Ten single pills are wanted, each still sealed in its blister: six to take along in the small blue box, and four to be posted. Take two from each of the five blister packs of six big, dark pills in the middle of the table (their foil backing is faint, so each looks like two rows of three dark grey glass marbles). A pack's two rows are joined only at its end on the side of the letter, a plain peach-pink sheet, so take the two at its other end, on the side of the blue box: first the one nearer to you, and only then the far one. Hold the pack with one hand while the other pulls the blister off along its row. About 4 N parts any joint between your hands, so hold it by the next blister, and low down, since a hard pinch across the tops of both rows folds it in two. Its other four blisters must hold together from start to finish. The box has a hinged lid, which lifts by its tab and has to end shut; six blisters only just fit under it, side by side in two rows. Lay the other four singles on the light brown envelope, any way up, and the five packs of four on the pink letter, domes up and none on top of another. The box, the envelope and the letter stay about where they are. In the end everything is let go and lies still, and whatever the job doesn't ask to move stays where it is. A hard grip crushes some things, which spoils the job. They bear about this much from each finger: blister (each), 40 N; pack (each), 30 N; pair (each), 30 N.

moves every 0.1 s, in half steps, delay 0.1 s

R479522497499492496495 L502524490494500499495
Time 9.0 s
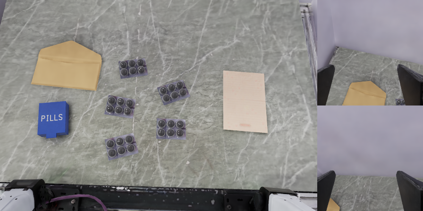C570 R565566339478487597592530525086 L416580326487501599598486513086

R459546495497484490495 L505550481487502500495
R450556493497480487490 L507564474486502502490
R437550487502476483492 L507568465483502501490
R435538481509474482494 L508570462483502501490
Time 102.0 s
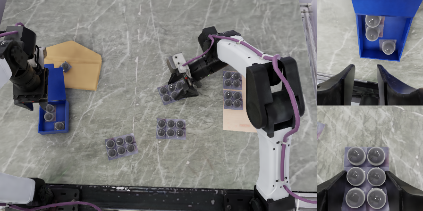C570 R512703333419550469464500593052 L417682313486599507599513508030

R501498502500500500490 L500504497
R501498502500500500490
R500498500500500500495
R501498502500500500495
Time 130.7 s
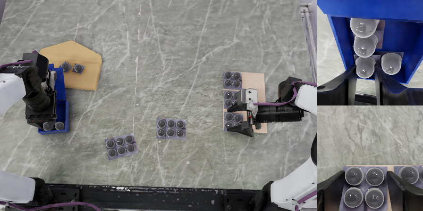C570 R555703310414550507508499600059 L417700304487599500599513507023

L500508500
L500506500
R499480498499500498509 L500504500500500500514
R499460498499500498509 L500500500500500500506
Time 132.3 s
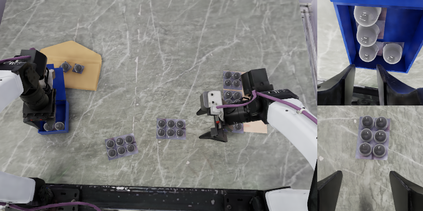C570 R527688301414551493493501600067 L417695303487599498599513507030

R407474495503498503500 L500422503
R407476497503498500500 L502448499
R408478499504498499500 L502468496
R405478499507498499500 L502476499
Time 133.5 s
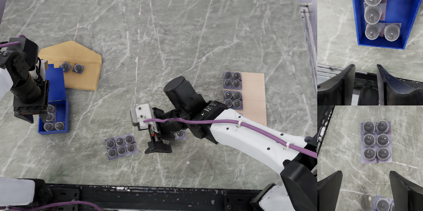C570 R486687289418552476475505597067 L417684304487599500599513508030

R415474511511504507500
R428482516512506508500
R439490517511508509500
R438496516511508509500
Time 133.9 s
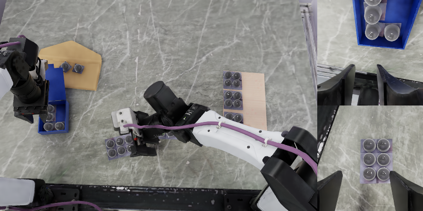C570 R478688287419553475473505596067 L417684304487599500599513508030

R442492515511506509500
R450488518512506511500
R458482522513506513500
R464484522512506511500
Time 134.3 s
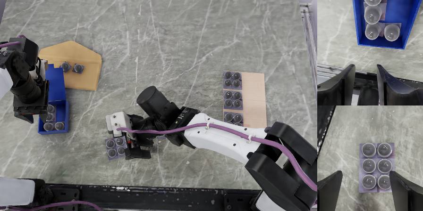C570 R475692287419553475474506596067 L417684304487599500599513508030

R467486520512506511500
R470490514511506509500
R472494513509504508500
R475498511509504508500
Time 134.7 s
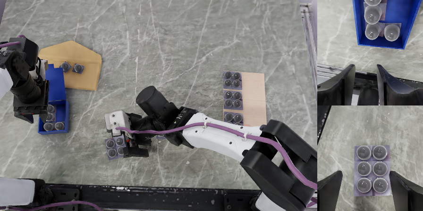C570 R473693288418552477475504597067 L417684304487599500599513508030

R478500508508504506500
R480494507508504506500
R480490507508504506500
R481486505507504505500
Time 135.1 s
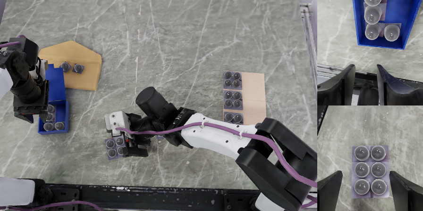C570 R473695288418552477475503597067 L417684304487599500599513508030

R481488505507504505500
R481488505507504505500
R484488506507504505500
R490490506505502503500
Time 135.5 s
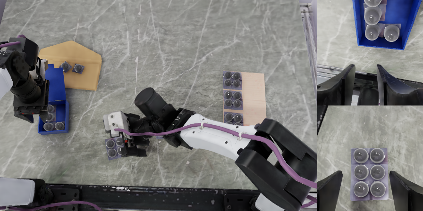C570 R472694288417552478475502597067 L417684304487599501599513508030

R494492505
R498494504
R497494503
R498494501
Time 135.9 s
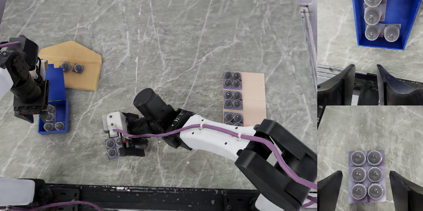C570 R471694289417551480477500597067 L417684304487599500599513508030

R498494501
R497494500
R497494500
R497494500
R497494500
R497494500
R497494500
R497510500
R497524500498496501500
R497538500498494501500
R499554498500494500500
R502552496
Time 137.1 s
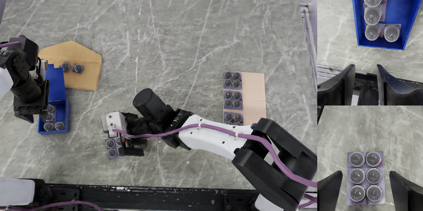C570 R470696289417551480476500597067 L417684304487599500599513508030

R502542496
R503532495
R506532492
R509532489
